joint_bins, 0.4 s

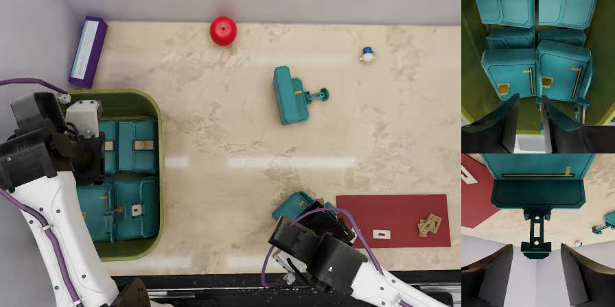R joints 60 114 98 -80 20 -75, 253 -52 141, 23 -27 -94, 71 71 -3, 60. L joints 21 117 122 -89 -2 19, 340 455 202, 7 6 -100, 4 -100 -6, 22. Camera 307 199 870, 12 -4 -99, -1 -100 4

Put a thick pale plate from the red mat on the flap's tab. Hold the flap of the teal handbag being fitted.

134 126 151 104 126 140 177 128 128 128 128 128 128 65
